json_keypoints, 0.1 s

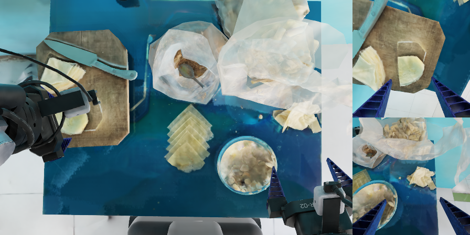R 246 -215 93, 80 14 -58, 16 -99 -1, 103. L 332 248 102, 8 -18 -98, -94 -34 -1, 76. Camera 305 -2 870, 4 4 -100, 1 -100 -4
{"right": {"points": [149.2, -231.6, 162.9, 235.7, -154.1, 94.3, 255.4, -275.9, 92.5]}, "left": {"points": [322.8, 269.3, 220.0, 287.2, 231.4, 101.7, 377.4, 263.6, 103.0]}}

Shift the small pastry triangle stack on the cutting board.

{"left": {"points": [323.0, 267.4, 203.8, 286.8, 229.5, 85.6, 377.5, 261.9, 86.7]}}
